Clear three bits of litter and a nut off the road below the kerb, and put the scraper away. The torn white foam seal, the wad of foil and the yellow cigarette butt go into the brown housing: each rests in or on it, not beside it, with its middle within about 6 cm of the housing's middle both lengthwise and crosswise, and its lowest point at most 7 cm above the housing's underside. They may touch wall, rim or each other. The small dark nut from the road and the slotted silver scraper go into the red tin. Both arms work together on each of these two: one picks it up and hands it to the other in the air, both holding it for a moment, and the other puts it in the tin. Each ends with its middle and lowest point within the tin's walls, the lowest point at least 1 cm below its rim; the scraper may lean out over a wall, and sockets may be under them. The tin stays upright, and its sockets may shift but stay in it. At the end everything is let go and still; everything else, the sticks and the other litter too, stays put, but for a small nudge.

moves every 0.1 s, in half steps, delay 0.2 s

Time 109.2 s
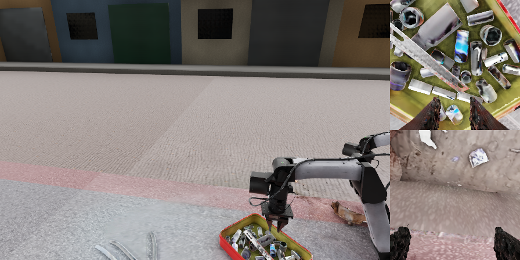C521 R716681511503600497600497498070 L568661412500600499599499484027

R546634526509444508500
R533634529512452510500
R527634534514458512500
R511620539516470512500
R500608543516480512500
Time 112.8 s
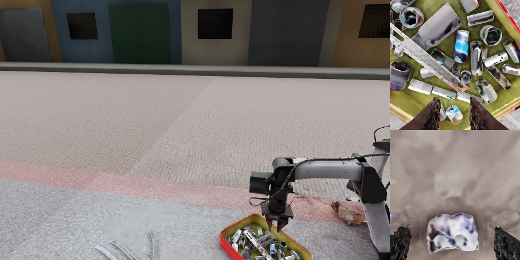C521 R731738515501600501594499534070 L568661412500600499599499484027

R501500496
hold
hold
R501504498
R501506498
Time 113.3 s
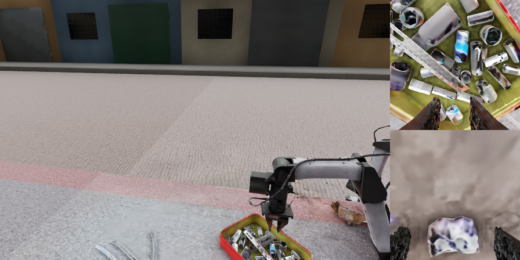C521 R731738515500600501595499532070 L568661412500600499599499484027

R501510498
R500510500
R497510503
R497514503
R499514502502498501460
R499514502502498501460
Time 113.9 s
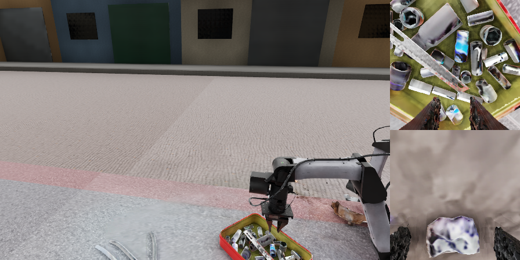C521 R731738514501600500595499532070 L568661412500600499599499484027

R504512501501498498460
R506510500503498497460
R506510500503498497460
R504510501503498497460
R506484500
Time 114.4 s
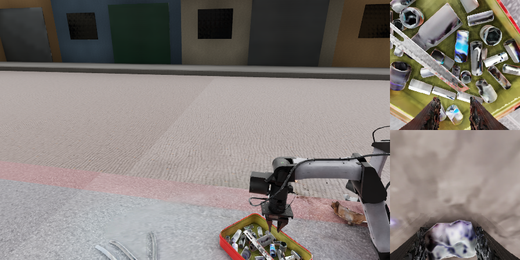C521 R730739515499600500595501532041 L568661412500600499599499484027

R506458500
R500418500501502498490
R493378502501508498490
R486348501501514498490
R484342488497520495490
R479340482492522493490
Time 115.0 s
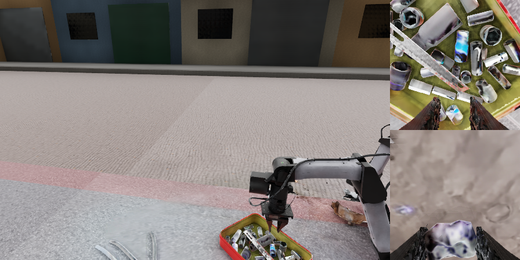C521 R729728517498600503595501530041 L568661412500600499599499484027

R479338482492526493490
R483336480491528492490
R487338475491530492490
R483342462489530491490
R479344448489532491490
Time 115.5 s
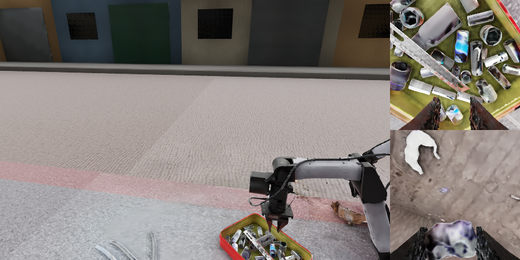C521 R721697520496600504599503517041 L568661412500600499599499484027

R467362416489534491490
R458380392492536491490
R452416366492538491490
R450442359497538492490
R452462360498540493490
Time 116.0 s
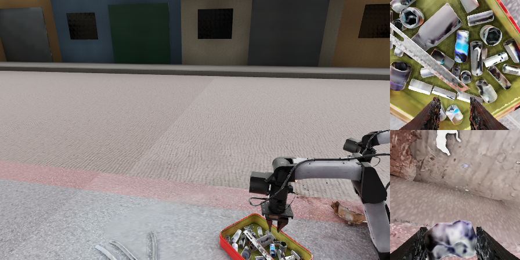C521 R709673510497600501600503501041 L568661412500600499599499484027

R451474365501542496490
R454482370501544496490
R453486374501544496490
R461486392503540497490
R464486408503538497490
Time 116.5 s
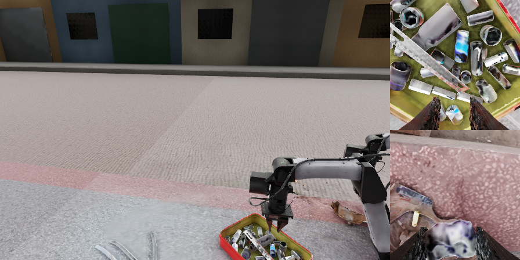C521 R694668481499600499599500486041 L568661412500600499599499484027

R471488435503532497490
R478492452504526495490
R494494476504520495490
R502492491504512495490
R509492502504508495490
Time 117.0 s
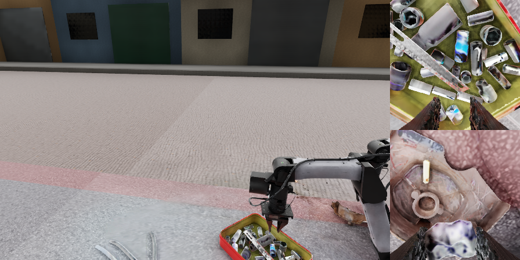C521 R685667464499600498596500471041 L568661412500600499599499484027

R510492504504504495490
R510492504504502495490
R512494505
R510494504
R509496502
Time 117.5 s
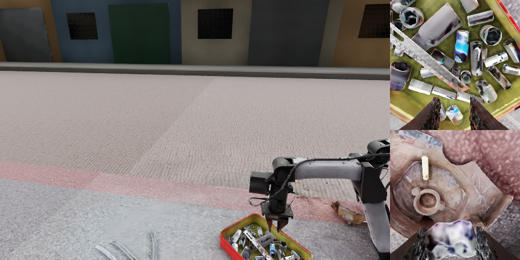C521 R685667463499600498594500466041 L568661412500600499599499484027

R504496501
R502496501
hold
hold
hold
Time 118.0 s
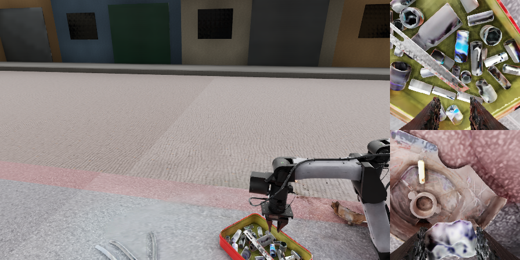C521 R686667463502600500594499466041 L568661412500600499599499484027

R497518497
R495538496
R495556496
R496570499
R492568501
R489564501
R489554501
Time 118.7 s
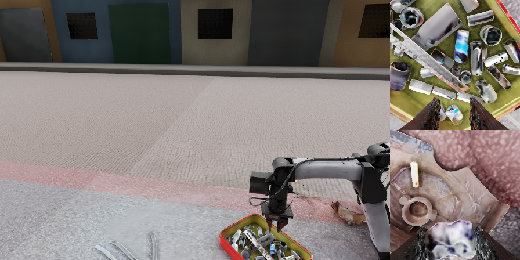C521 R687672463502600500594498467041 L568661412500600499599499484027

R492548501
R492540501
R496536499
R496530499
R498526499
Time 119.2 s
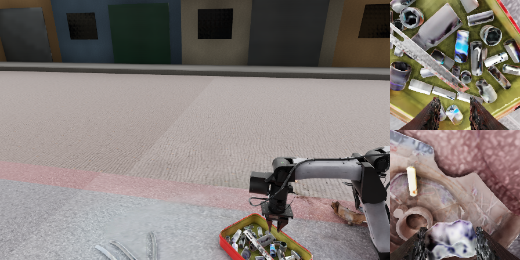C521 R686677463501600500594499467041 L568661412500600499599499484027

R501524498
R501524498
R503524500498500499514
R501520498498500499513
R498512499499500502513
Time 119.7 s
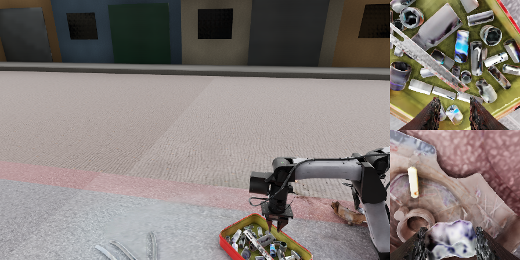C521 R685679463501600500594500467041 L568661412500600499599499484027

R498504499
hold
hold
hold
hold
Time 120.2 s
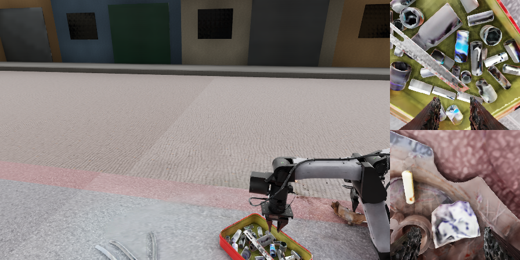C521 R686682463501600500594499467053 L568661412500600499599499484027

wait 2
R501470498
R500444500
R506420524500490500534
R509400548499480502534
R526424589500460500518
R543454625500442497500
R551482640500428497500
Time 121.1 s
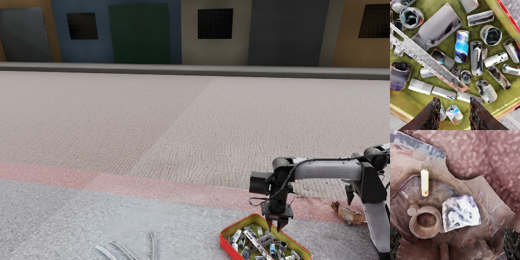C521 R684674467499600501595501470087 L568661412500600499599499484027

R546490646500416497500
R535496646500410500500
R531506648498406499500
R530528642498402499500
R528544638500398500500
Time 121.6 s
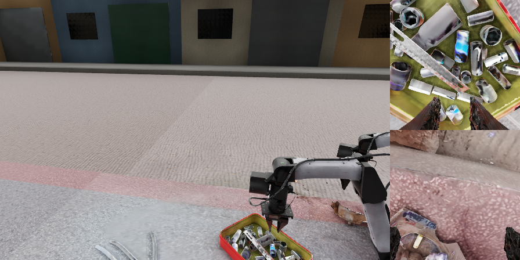C521 R694672497500600501600500503087 L568661412500600499599499484027

R520576620502396501500
R509600611503396505500
R500622592505400507500
R497636580506406508500
R498646564506414508500
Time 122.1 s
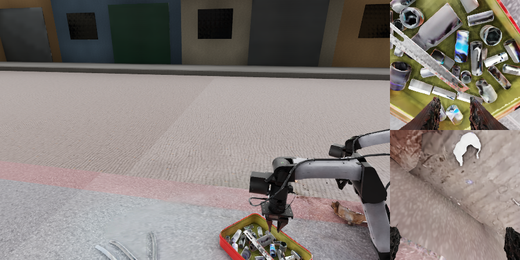C521 R701686519504600497585499553087 L568661412500600499599499484027

R500650555506422508500
R496636547508446509500
R494622540509466508500
R490592533509480508500
R489572528509488508500
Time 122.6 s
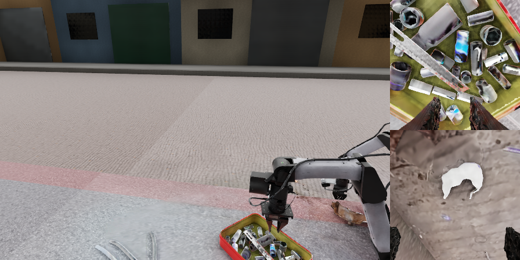C521 R703714527504600496555501584087 L568661412500600499599499484027

R492544522508492507500
R496526517505496504500
R500516513
R501514508
R502514507
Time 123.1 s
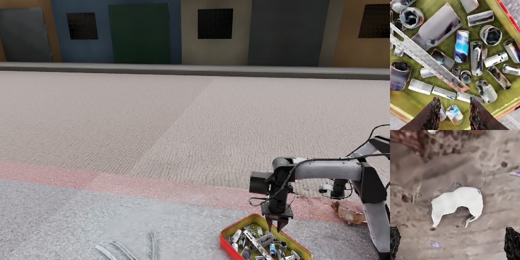C521 R702724529501600500550499587087 L568661412500600499599499484027

R503514505
R502510507
R501504508
R498498509
R495498506
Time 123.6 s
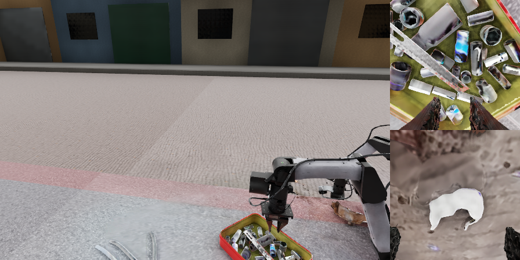C521 R702726529502600500549500587087 L568661412500600499599499484027

R495496506
R495496506
R495498503
hold
hold
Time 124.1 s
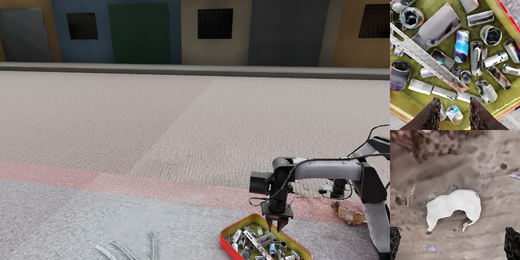C521 R702726530501600500549499587087 L568661412500600499599499484027

hold
R504518495500496503500
R508536494502492501500
R511548491502492501500
R516554485498494499500
R516548485
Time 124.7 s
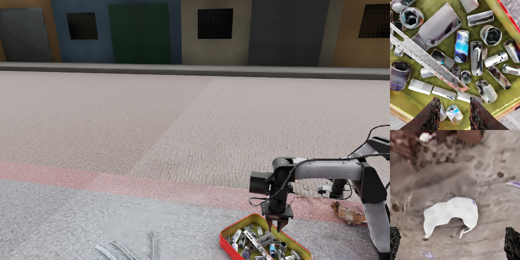C521 R701728532500600502547498588087 L568661412500600499599499484027

R512538489
R512526489
R512520489
R510514488
R512512486
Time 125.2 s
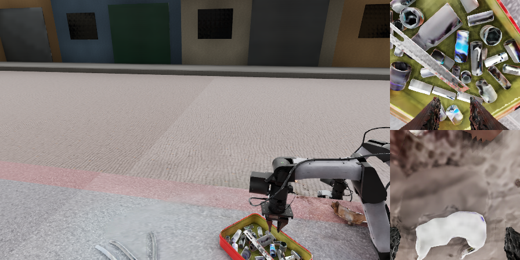C521 R702734531500600502545498589087 L568661412500600499599499484027

R513510485
R513510485
R513508485
R513508485
R513508485
R509506489
R505502494
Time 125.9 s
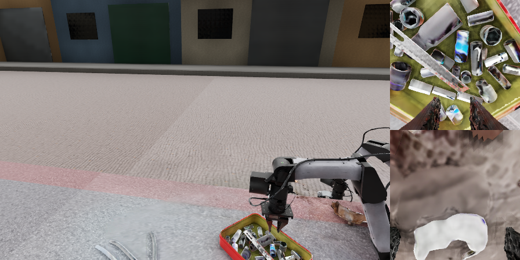C521 R703736531500600502545498589087 L568661412500600499599499484027

hold
hold
hold
hold
hold
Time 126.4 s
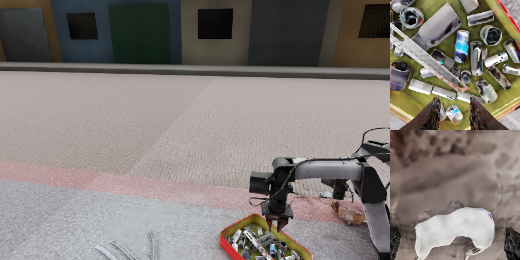C521 R704736529500600501545499589087 L568661412500600499599499484027

R499502502
R499506502
R499508502
R500510500
R500512500
R499510502
R499510502500500500460
R499510502500500500460
R500510503500500500460
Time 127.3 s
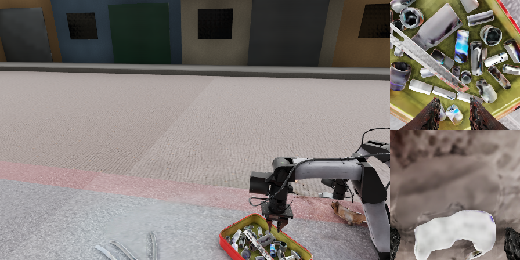C521 R704737529500600501545499589078 L568661412500600499599499484027

R500510500500500500460
R500510500500500500460
R501510498500500500460
R501482498
R500454497
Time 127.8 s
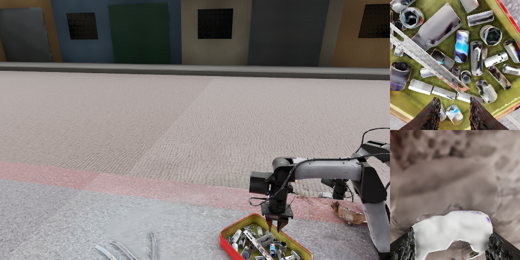C521 R703737530500600501545499589054 L568661412500600499599499484027

R495410493500494500490
R492366491500488500490
R479322490502480501490
R473304485502474501490
R478304470498470499490
R476308463495466496490
R476306458498464496490
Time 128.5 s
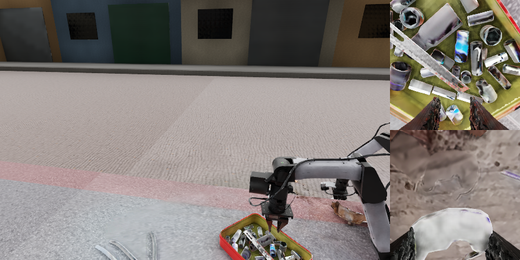C521 R702715529498600502539499592054 L568661412500600499599499484027

R478304455498464496490
R476314429497464495490
R474324408497462495490
R470356373495460493490
R467380352498460493490
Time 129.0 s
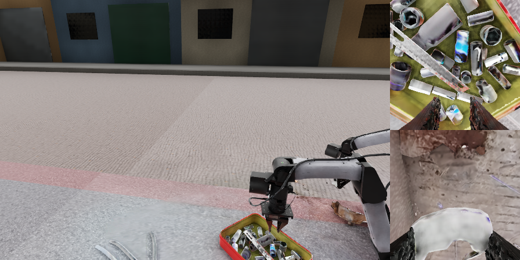C521 R695684524497600502519498598054 L568661412500600499599499484027

R464414340500464494490
R464438340501470496490
R467456342501476496490
R472468346501480496490
R476470366503486497490
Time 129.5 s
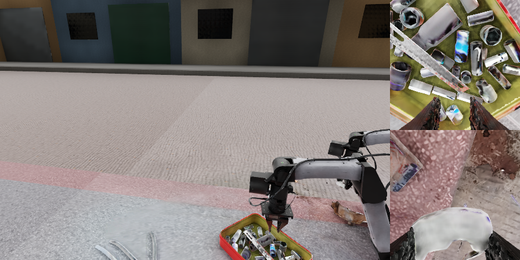C521 R683670496499600500489500599054 L568661412500600499599499484027

R482468384503490500490
R492466414504496501490
R495466435504500501490
R503466463
R507466482503504503490
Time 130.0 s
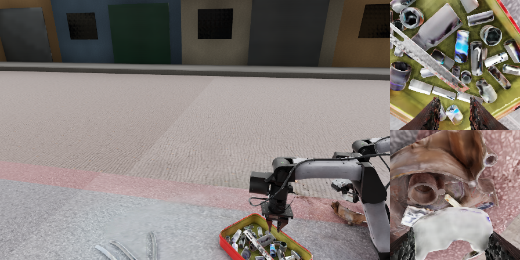C521 R675670471501600499474501597054 L568661412500600499599499484027

R508466494503506503490
R508466497503504503490
R508466494503504503490
R508466494503504503490
R505466497505504504490
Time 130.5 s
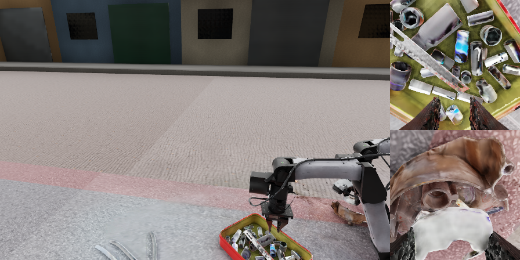C521 R675670468501600499474501596054 L568661412500600499599499484027

R501470498503502505490
R498480499
R500494500
hold
R499504502
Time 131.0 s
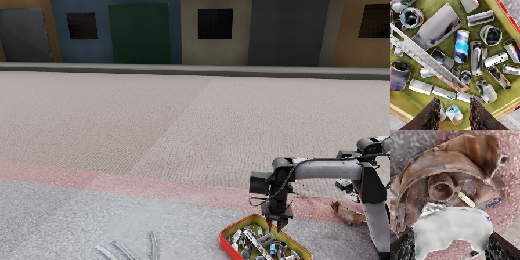C521 R676666467500600499476501597054 L568661412500600499599499484027

R499504502
R499504502
R499504502
R499504502
R499504502
R499504502
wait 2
R498524499
R498546499
R498564499
R498572499
R492566501
R490562499
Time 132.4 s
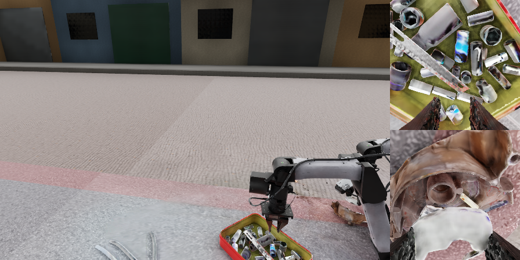C521 R677670467501600500476501597054 L568661412500600499599499484027

R489556501
R493552499
R494546500
R497538500
R498532499
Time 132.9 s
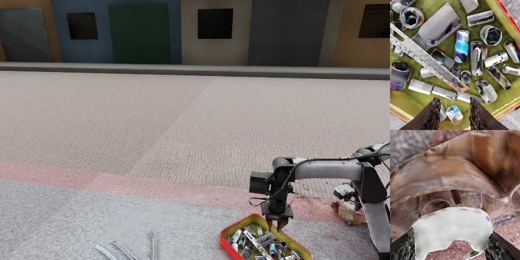C521 R676677467499600500476500597054 L568661412500600499599499484027

R501530498
R504528498
R505528497
R505528497500500494519
R505524497500500494519
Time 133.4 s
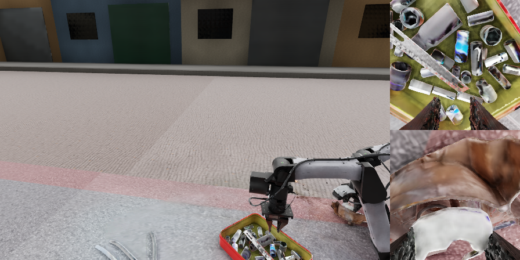C521 R675679467497600500476499597054 L568661412500600499599499484027

R501512498500500497517
hold
hold
hold
hold
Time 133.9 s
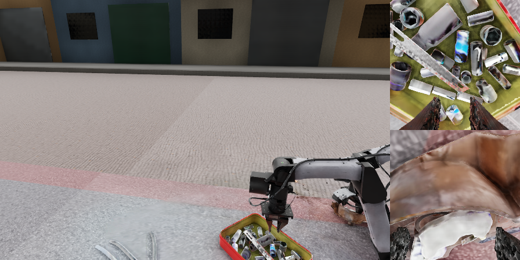C521 R676682467500600500475500597072 L568661412500600499599499484027

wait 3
R500478500
R500458500
R500426500
R500398500
R508388499
R518390497
R527406497
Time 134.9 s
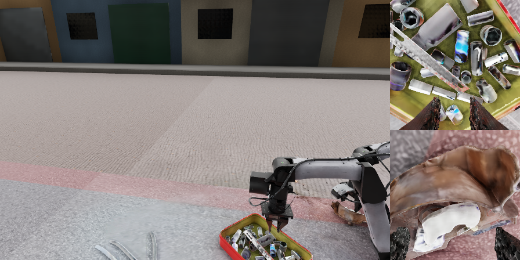C521 R673674467498600500476499597072 L568661412500600499599499484027

R527416497
R528438498
R525452498
R523462498
R517464499
